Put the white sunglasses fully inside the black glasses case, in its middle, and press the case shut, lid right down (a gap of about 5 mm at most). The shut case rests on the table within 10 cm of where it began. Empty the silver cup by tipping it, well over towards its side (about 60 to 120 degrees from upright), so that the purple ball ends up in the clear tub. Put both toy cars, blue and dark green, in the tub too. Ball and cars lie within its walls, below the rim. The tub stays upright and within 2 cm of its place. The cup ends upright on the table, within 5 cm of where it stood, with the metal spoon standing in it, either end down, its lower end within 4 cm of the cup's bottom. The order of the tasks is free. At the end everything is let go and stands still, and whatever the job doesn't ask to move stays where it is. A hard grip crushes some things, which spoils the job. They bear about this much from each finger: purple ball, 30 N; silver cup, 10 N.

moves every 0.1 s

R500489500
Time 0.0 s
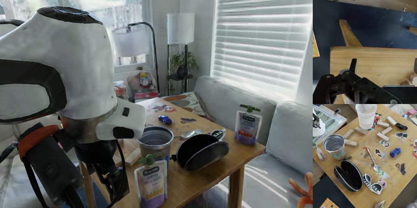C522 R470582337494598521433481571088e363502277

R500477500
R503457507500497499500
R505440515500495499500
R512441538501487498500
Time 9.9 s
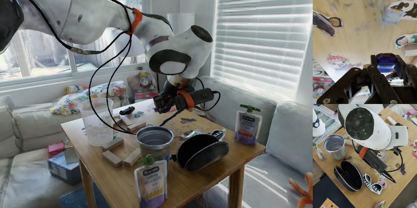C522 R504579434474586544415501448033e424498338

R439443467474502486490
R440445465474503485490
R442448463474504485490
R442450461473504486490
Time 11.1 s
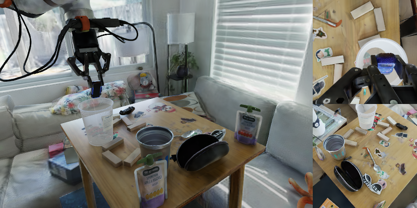C522 R452547408520593470416500445033e401487316

R499504487492505495490
R505500491495505497490
R507498493496505498490
R507498494497505498490
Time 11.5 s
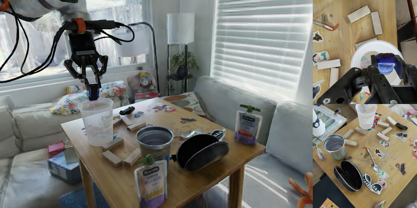C522 R451548407521592467416500446033e401487316

R507498494497505498490
R506498496497504498490
R504499499498503499490
R502499502
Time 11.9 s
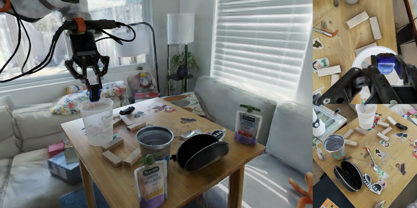C522 R452548405521591464414500449033e401488317

R501498503
R500498503
R500498502
hold
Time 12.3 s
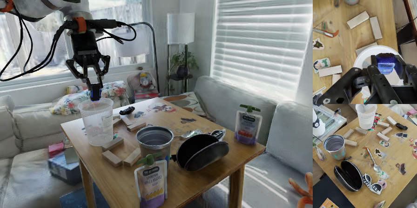C522 R452548405521590463414500450033e401488318

hold
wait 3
R500512499
R501524499
R501538499
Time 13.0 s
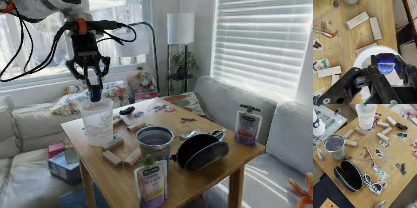C522 R452550405521590462414499450033e401488319

R501546500
R500541501
R500537500
R500531501503500499490
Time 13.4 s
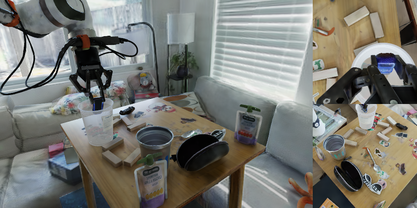C522 R453560405521590461414498450033e401488320

R500528501503500499490
R500525500503500499490
R500521500503499500490
R500518501503499500490
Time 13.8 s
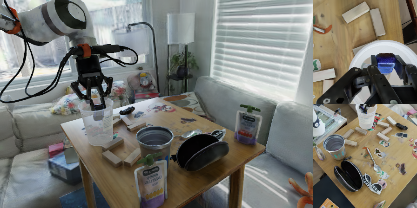C522 R452566405521589461414498450033e401488320

R500517501503500500490
R500516501503500499490
R500517501503500499490
R500517501503500500490
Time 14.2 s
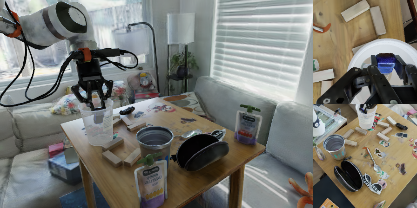C522 R452568405521590461413498450033e401488320

R501514501503499500490
R501511501503499500490
R501509501503500500490
R500507501503500500490
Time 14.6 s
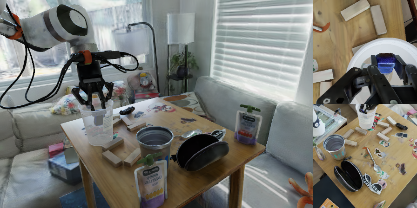C522 R453570405521590461414498450033e402488320

R500507502503500500514
R500506501503500500507
R499504499502500500507
R498501498
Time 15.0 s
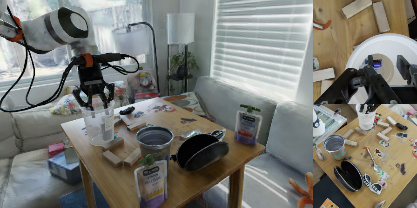C522 R453572406521590462414499450041e402488320

R498499498
R498498498
R499498499
hold
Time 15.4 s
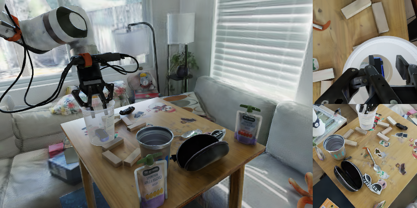C522 R453572405521591463414500450040e401488319

hold
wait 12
R498490505
R495479509
R497461514501503500500
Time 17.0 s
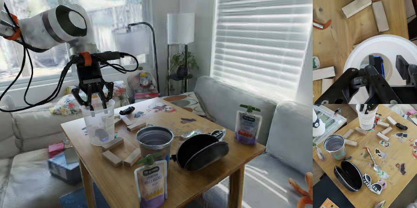C522 R452570406521591464414500450040e401488319

R498446517500506500500
R504450531502517500500
R510462545503527500500
R516483556504534500500
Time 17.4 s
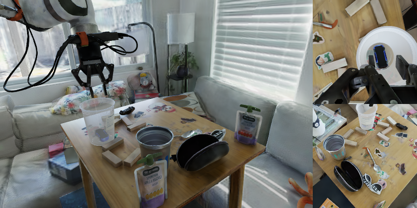C522 R452557413518593468408504460040e402488322

R522499562503537500500
R524515565502538500500
R523523565502539501500
R522527565503539501500
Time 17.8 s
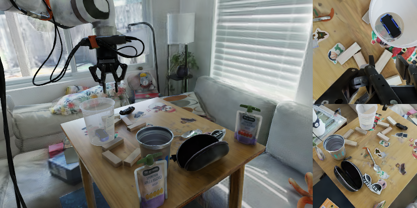C522 R459562433504596471400505503040e409496343

R521527564504539500500
R521526564504538500500
R521525564505538499500
R522525564506537499500
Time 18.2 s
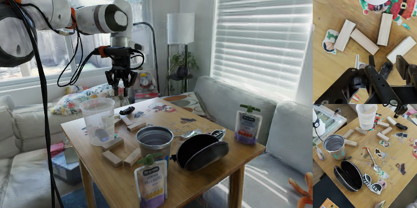C522 R464572451493597478409503541040e417507359

R522526564506537499500
R520522555505530499500
R517518546504524499500
R512509530502515498500
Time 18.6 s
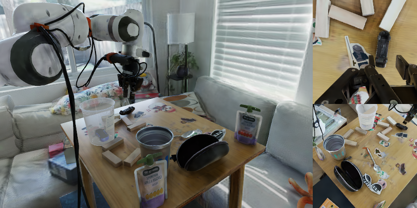C522 R469580466487598486426500567040e423520369

R507502518501508499500
R503496508500504499500
R501494502
R500494499
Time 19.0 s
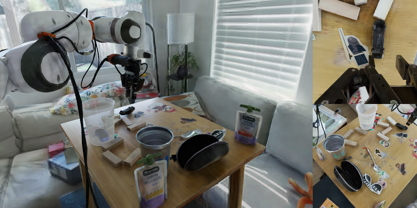C522 R471580470488599489429500570040e424524372

R499495497
R499497497
R499499498
hold
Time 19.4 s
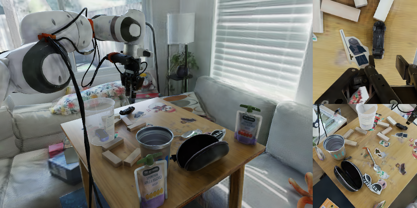C522 R470579469488598488429500571040e425525373

hold
hold
hold
hold
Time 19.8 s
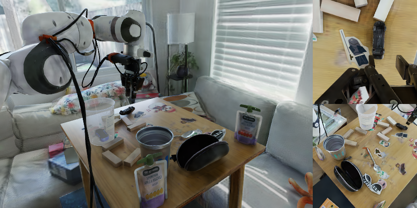C522 R470580469488598487429500571040e425526373

hold
R500508498
R499518497500502500500
R499528497500503500500
R498532497501503500500
R497526496
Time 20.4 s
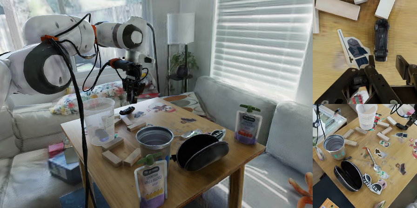C522 R471587469487598487431501572040e425525373

R495521495
R494515495
R493512495
R493509495
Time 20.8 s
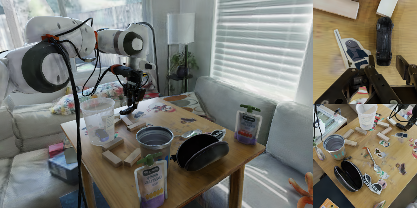C522 R471592469486598487432500573040e424525372

R494508495
R494508495
R495508496
R495509496
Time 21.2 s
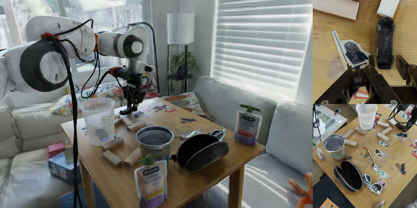C522 R471595468486598487432500573040e424524372

R495508496
R495505496
R495502496
R495500497
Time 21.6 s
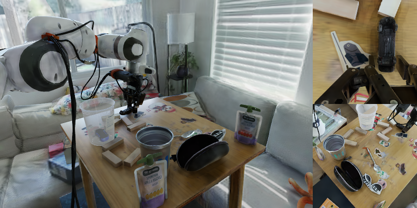C522 R471597468486598487432500573040e424523372

R495499497
R494501495
R495505492
R497510491498500500473
